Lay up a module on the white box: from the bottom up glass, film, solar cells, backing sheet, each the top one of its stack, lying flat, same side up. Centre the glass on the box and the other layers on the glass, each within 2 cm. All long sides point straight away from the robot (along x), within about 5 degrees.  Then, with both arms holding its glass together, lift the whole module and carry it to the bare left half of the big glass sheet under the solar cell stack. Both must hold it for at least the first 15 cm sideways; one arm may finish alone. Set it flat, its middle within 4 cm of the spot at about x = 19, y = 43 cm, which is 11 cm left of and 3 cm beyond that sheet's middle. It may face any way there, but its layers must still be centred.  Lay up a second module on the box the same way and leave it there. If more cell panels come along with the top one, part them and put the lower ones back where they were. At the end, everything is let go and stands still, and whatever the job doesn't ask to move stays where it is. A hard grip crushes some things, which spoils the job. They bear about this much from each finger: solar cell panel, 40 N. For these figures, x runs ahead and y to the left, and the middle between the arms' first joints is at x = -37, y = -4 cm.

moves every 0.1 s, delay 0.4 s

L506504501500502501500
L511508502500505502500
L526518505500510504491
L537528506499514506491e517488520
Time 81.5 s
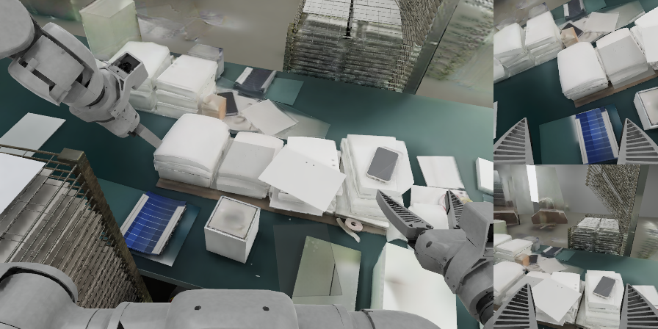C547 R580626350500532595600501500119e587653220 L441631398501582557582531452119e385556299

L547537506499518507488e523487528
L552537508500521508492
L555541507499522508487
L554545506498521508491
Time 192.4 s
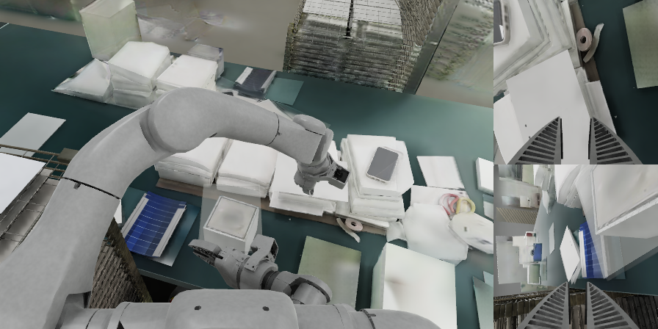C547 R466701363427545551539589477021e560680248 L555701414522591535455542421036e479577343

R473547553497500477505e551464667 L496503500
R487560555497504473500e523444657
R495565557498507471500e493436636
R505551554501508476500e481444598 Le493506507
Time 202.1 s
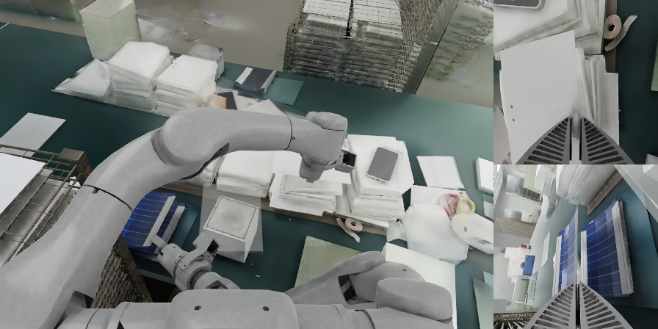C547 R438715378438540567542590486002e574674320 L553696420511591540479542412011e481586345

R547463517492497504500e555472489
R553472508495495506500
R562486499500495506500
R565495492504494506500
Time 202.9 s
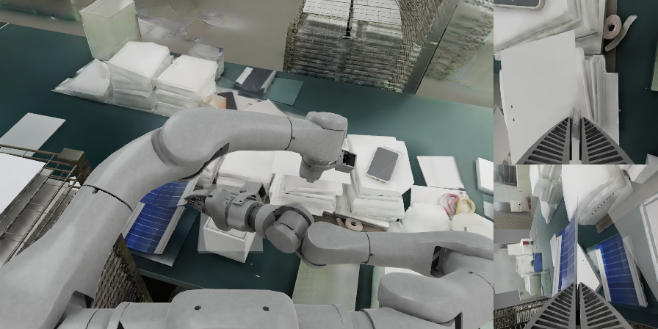C547 R470685390426543552533590473002e611649313 L553696420511591540479542412011e481586345

R540518489505497496500
R541527478499500491500e501504450
R549532464500499489500e499502437
R553535464499499489500e496506433
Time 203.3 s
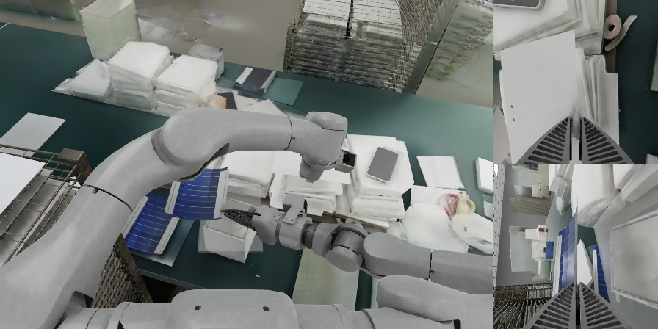C547 R491688384419531549531595491002e624635293 L553696420511591540479542412011e481586345

R557535465500499488500e494510431
R556533471499500489500e495504439
R553533476498502490500e497499449
R544531480496502492500e498496460
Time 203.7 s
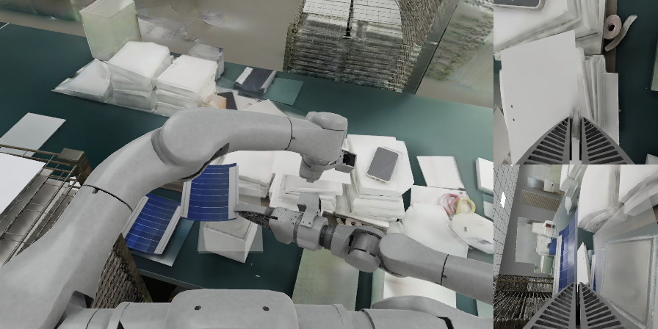C547 R498690384417530547534594501002e624637284 L553696420511591540479542412011e481586345

R530528482495502495500e499496474
R510522484494501499500
R501506496
R501500502
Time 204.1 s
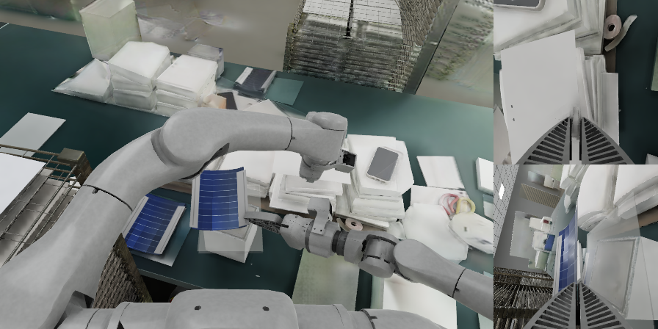C547 R507692381419533548540592505002e623640276 L553696420511591540479542412011e481586345

R501499502
R501499502
R501499502
hold
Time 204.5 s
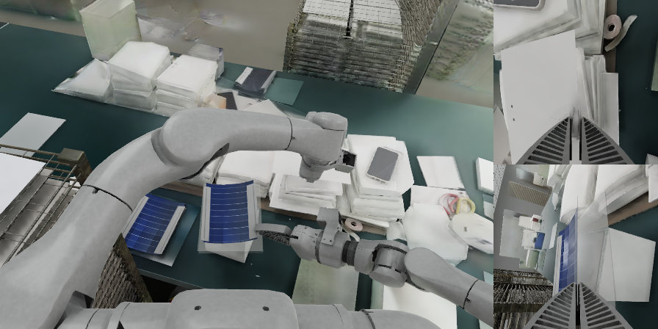C547 R511699376420538547543590500002e623639270 L553696420511591540479542412011e481586345

hold
hold
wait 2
R501505500500501497500
R501511500500501495500
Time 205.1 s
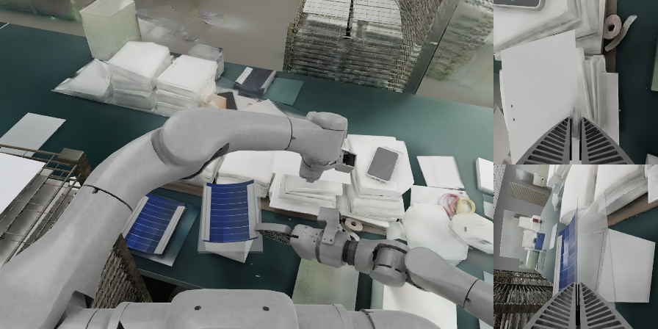C547 R512698376420538547543591500002e623639270 L553696420511591540479542412011e481586345

R500513499501501494500e494514493
R501514498501500493500e492520490
R499505501501500496507
R499503500501500498507
R499503499501499499511e491517492
R500504499501499499509e489521491
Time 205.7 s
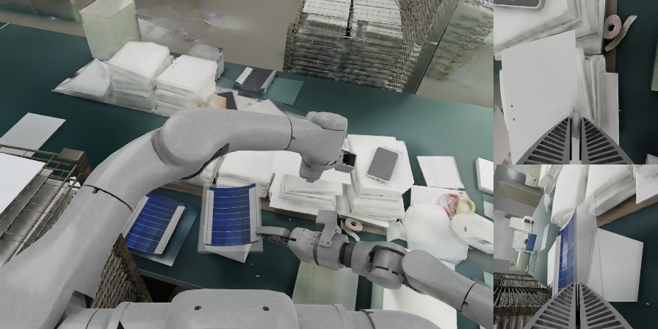C547 R512703376424544548549587498002e622642269 L553696420511591540479542412011e481586345

R501502502501500499511
R501504501501500499508
R501505499
R501503500e496506497
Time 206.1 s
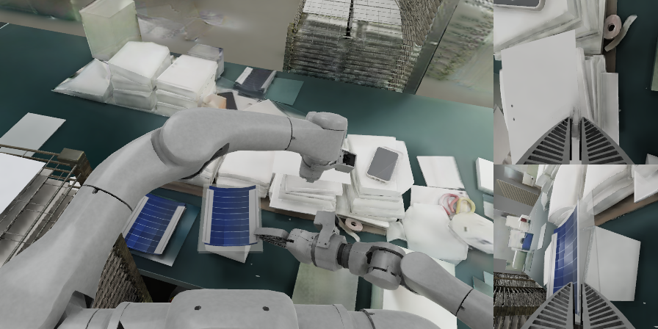C547 R512704376424544548550587498011e620646267 L553696420511591540479542412011e481586345

R506500497e496505492
R510497494
R516497488
R519495483
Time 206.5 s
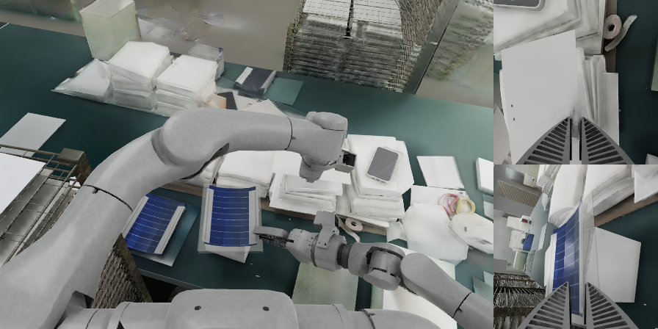C547 R512705376424544549549587498019e619649265 L553696420511591540479542412011e481586345

R515498482
R510501484
R505502490
R501503494
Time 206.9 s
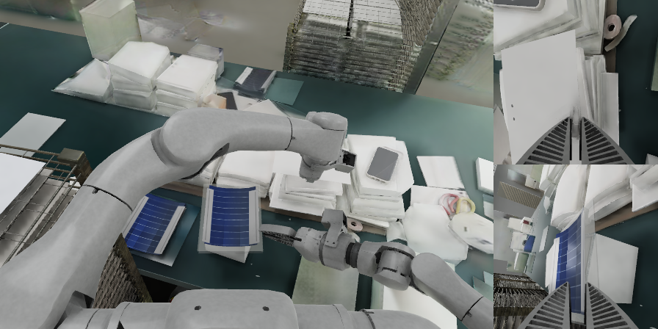C547 R517701376425543550550587500019e618649261 L553696420511591540479542412011e481586345

R500503497
R500502498
R501502498
R501502498
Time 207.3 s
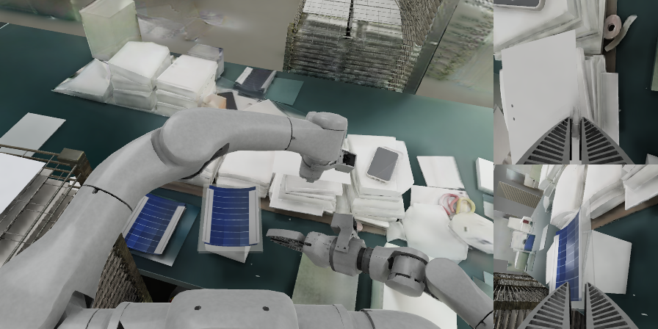C547 R521700371424544549549587498019e617648256 L553696420511591540479542412011e481586345

R500502499
hold
hold
R504500499499502501500 L493499501499503500500
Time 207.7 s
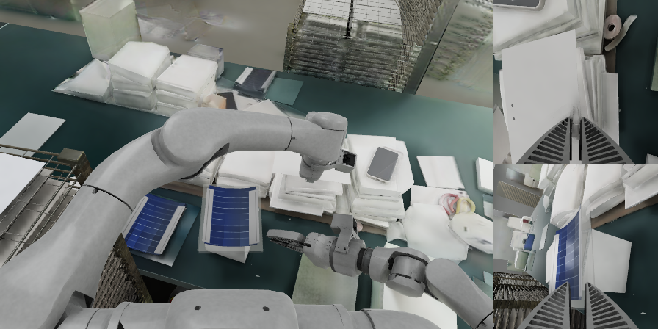C547 R521700371425544549550587499019e617648256 L553696420511591540479542412011e481586345

R508498497498505503500 L487499502499507500500
R519496493494511507500 L472495505500515500500
R527494490491516511500 L459492506501521501500
R529494487490517513500 L449487501501525500500
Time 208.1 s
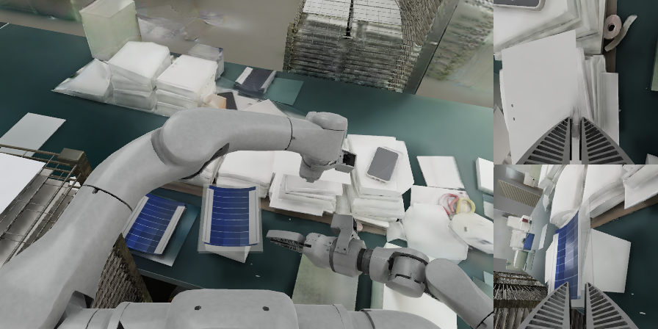C547 R521700371425544549550587499019e616648253 L552696419511591539477541412011e477585347

R530494486491518513500 L447485493500527500500
R522496489493513509500 L446484486499527500500
R515498494495509506500 L448484482499526500500
R507497499497505503500 L449485478499525499500
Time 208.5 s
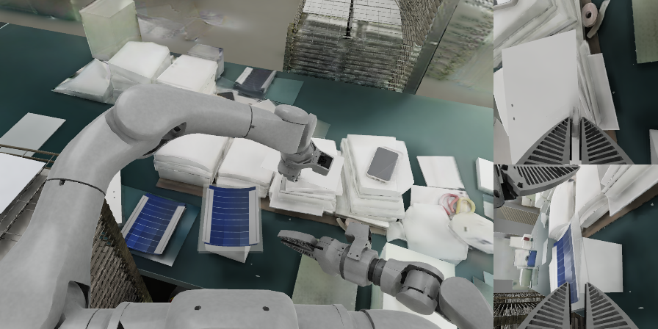C547 R530698369429541558540590485019e612648243 L540696420519592536457540419011e461579351

R503498500499502502500 L450487475499525499500e449483480
R501498501 L451490474499525500500e456487480
L454489475500525499500
L451496474500523500500
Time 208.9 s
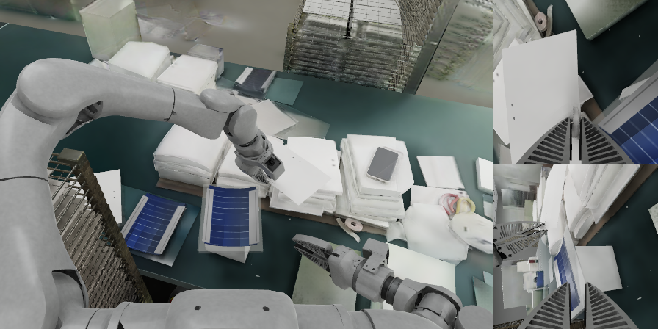C547 R537696365435539565527592472019e606645232 L515692412530592523426538445011e431569349

L449500475500522500500
L453502479499521499500
L456505482499519499500
L468506486499513500500
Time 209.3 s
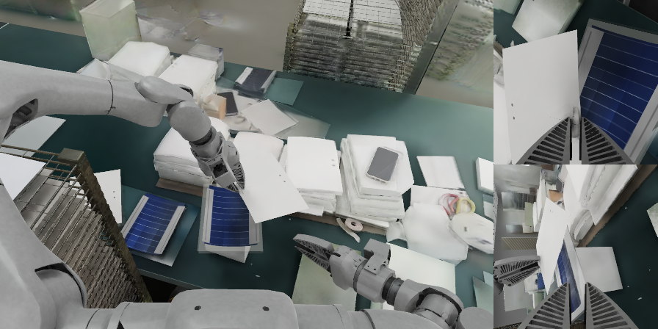C547 R538696366435539565527592472019e606645231 L496691402535593512412537470011e415566343

L480506489498507500500e497502499
L491503495499503500500e501499500
Re497504499 L497499500
Re497504499 L500498501
